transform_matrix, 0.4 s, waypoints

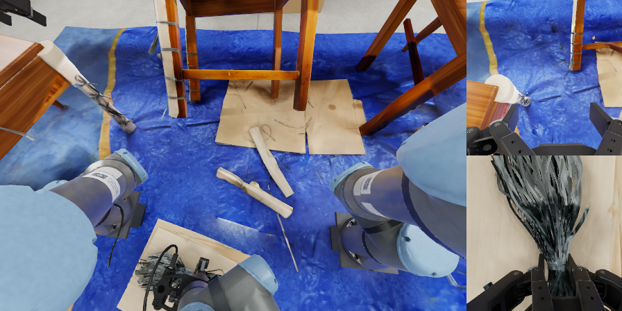R -159 88 150, 3 25 -97, 99 -17 -1, 28. L 378 484 567, 48 -3 -88, -3 -100 2, 88. Camera -12 -47 812, 37 9 -92, 11 -99 -5
right matrix: 0.168 0.985 0.035 -0.159 0.952 -0.171 0.252 0.088 0.254 -0.009 -0.967 0.150; gripper: 0.028
left matrix: 0.878 -0.034 0.478 0.378 -0.021 -0.999 -0.033 0.484 0.479 0.019 -0.878 0.567; gripper: 0.088

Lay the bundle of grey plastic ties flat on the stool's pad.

right matrix: 0.166 0.985 0.039 -0.158 0.952 -0.171 0.254 0.088 0.257 -0.005 -0.966 0.150; gripper: 0.060
